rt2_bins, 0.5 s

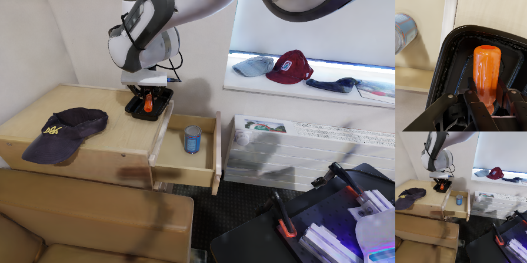R 716 301 61, 15 -3 -99, 35 94 2, 30. Camera 62 429 478, 66 -36 -66, -43 -90 6

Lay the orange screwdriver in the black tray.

0 128 128 112 129 128 127 255
